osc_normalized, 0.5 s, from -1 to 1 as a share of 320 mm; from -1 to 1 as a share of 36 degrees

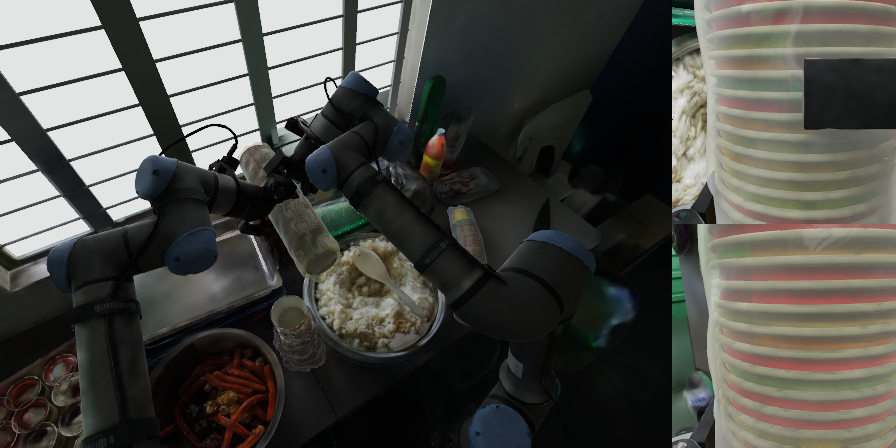R 630 -116 502, 0 71 -70, -6 -70 -71, 88. L 574 -119 506, 0 -71 -70, 0 -70 71, 80. Camera 71 68 1129, 53 -32 -78, -52 -85 0

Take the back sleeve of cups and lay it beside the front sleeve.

[0.001, -0.001, 0.003, -0.006, -0.008, -0.001, 0.07, 0.000, 0.002, 0.000, 0.000, 0.003, 0.003, 0.08]
